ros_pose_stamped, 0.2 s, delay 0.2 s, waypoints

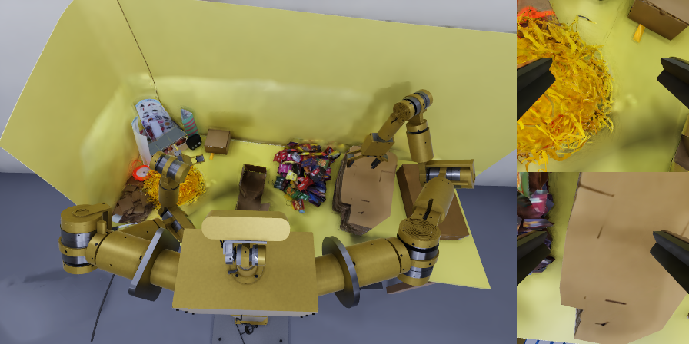R 442 -451 165, 4 3 -100, 1 -100 -3, 91. L 448 280 131, 48 -2 -88, 28 -94 18, 91. Camera -174 -20 1198, 49 0 -87, 2 -100 1
right_pose: {position: {x: 0.4417, y: -0.4509, z: 0.1647}, orientation: {x: -1.000, y: -0.003, z: -0.022, w: 0.014}}
right_gripper: {position: 0.0910}
left_pose: {position: {x: 0.4480, y: 0.2799, z: 0.1315}, orientation: {x: 0.955, y: 0.162, z: 0.244, w: 0.053}}
left_gripper: {position: 0.0910}

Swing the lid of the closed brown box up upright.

right_pose: {position: {x: 0.4417, y: -0.4507, z: 0.1642}, orientation: {x: -1.000, y: -0.003, z: -0.022, w: 0.015}}
left_pose: {position: {x: 0.4596, y: 0.2723, z: 0.1364}, orientation: {x: 0.955, y: 0.162, z: 0.243, w: 0.053}}
